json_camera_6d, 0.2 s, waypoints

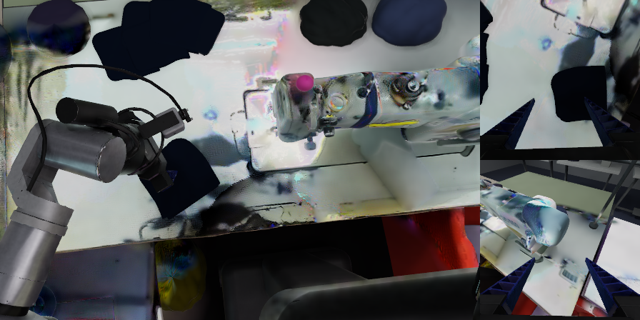R 662 -72 666, -49 -59 64, 81 -58 8, 103. L -165 -19 795, 28 -4 96, 51 85 -11, 103. Camera 841, 4 -14 -99
{"right": {"position": [0.662, -0.072, 0.666], "rotation": [-0.322, -0.555, -0.767, 0.808, -0.584, 0.083], "gripper": 0.103}, "left": {"position": [-0.165, -0.019, 0.795], "rotation": [0.816, -0.518, -0.257, 0.507, 0.854, -0.115], "gripper": 0.103}}

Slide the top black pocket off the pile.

{"right": {"position": [0.662, -0.072, 0.666], "rotation": [-0.322, -0.555, -0.767, 0.808, -0.584, 0.083], "gripper": 0.103}, "left": {"position": [-0.170, -0.021, 0.796], "rotation": [0.832, -0.501, -0.237, 0.491, 0.865, -0.105], "gripper": 0.103}}
